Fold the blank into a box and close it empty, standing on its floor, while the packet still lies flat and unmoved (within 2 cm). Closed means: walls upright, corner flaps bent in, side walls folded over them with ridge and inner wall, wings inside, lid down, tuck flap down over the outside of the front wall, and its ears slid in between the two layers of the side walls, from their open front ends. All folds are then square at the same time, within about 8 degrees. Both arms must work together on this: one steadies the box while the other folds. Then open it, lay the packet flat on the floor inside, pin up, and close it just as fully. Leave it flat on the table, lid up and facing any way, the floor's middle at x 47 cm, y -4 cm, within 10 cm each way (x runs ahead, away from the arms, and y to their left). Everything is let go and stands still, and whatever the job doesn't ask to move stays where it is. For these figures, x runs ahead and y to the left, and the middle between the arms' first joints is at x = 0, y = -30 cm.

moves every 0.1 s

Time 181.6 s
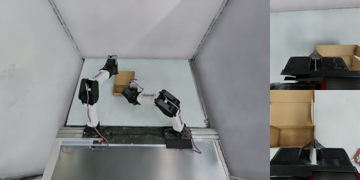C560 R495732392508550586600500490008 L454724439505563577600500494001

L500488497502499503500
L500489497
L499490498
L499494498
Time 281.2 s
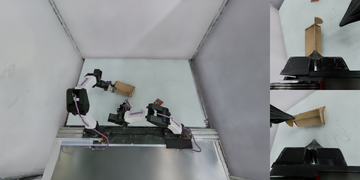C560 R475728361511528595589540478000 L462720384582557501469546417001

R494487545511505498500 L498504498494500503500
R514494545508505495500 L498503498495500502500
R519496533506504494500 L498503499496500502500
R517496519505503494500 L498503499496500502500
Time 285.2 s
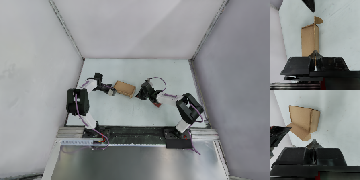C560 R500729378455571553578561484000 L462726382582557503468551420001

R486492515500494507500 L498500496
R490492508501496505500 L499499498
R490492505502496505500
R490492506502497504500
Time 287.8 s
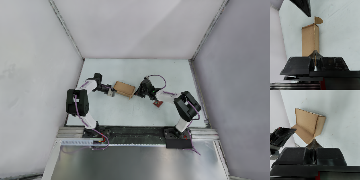C560 R497727382448568552575565488000 L461726382583556503469551420001

R496511513
R495508516
R494500516503500502500
R492496514504500503500
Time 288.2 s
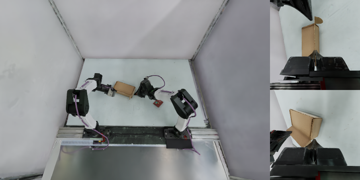C560 R497732384450571551576563486000 L461726382583556503469551420001

R491496512503500503500
R491499511503500502500
R492499510
R493499509
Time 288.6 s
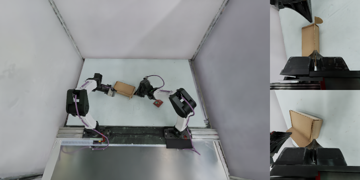C560 R496734385450570551576564486000 L461726382583556503469551420001

R492498509
R492498509
R492497508
R493495507
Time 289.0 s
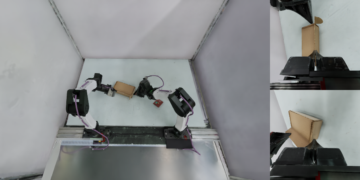C560 R496735385450570551576564486000 L461726382583556503469551420001

R494494507
R494493507
R494494506
R495495505
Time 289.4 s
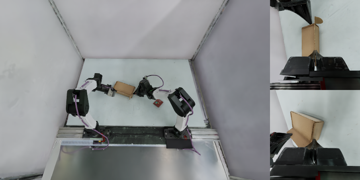C560 R495734387449569552575565487000 L461726382583556503469551420001

R497497503
hold
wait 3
R499499500
R497498500
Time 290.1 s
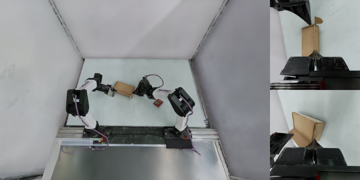C560 R494733387449568553575566488000 L461726382583556503469551420001

R497499501
R497501502
R499505501
R500507500
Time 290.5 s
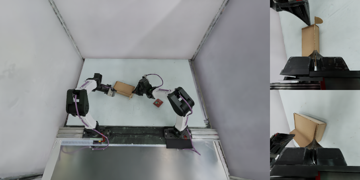C560 R493732389448567553574566489000 L461726382583556504469551420001

R501506499 L500500499
R501506499 L500501498499500500500
R501506499 L500497497
R501506499 L501494496
R502506498 L501489497498500500500
R502506498 L501486497
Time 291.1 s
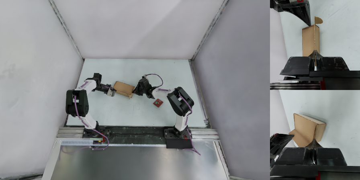C560 R493732389448567553574566489000 L461725382583556504469551420001

R502506498 L501482499
R502505498 L502481501
R503505498 L502480502
R503505497 L503482503
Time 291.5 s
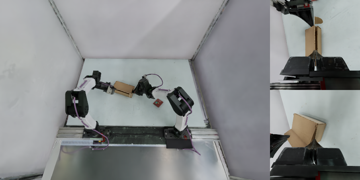C560 R493732389448567553574567489000 L461720383583556504470551419001

R503505497497500498500 L503486503
R503504497 L504489502
R502503497 L504492502
R500497500 L504493502499501500500
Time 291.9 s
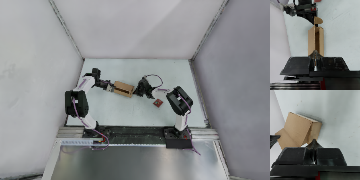C560 R494736388450570551576564486000 L461715385583556505470551419001

R498493502 L505494503
R498492503 L505496502
R498492503 L505498502
R498492503 L505500502499501500500
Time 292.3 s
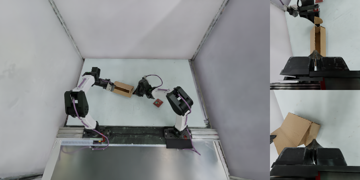C560 R494736388450570551576564486000 L461713386583556506470552420001

R497492502 L505502501
R498493502 L505503500
R498494501 L505503500
R499495501 L505503499
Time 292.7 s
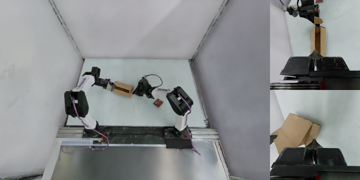C560 R494735388450570551576564486000 L461712386583556506471552420001

R499495501 L504503499
R499495501 L505503499
R499495501 L504503500
R498496500 L502503501
R499496500 L500503501
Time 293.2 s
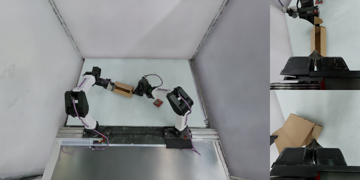C560 R494735388450570551575564487000 L462712386583556505470552420001

R499497500 L500504501
R500499501 L500504500
L499503500
L499503500
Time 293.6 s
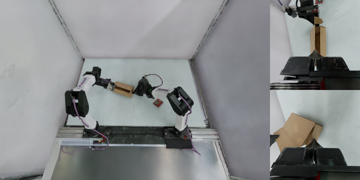C560 R494734388450569551575565487000 L462713386583556505470551420001

L500502499
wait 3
R497500502
R495500502
R493500504501500501500
R491501505
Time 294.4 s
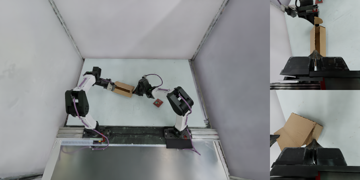C560 R493734388450569551575564487000 L462713386583556504470551420001

R491504505
R491507504 L500501497
R491511503 L501498499498500500500
R491514502 L502495500
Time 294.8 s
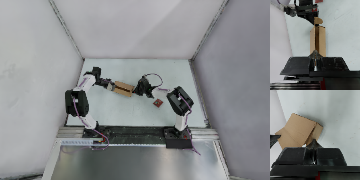C560 R493733389450569552575565487000 L462713387582556505470551420001

R491515502 L503490504
R492515501 L505485509498500499500
R492514499 L507483514
R493514498 L508483516
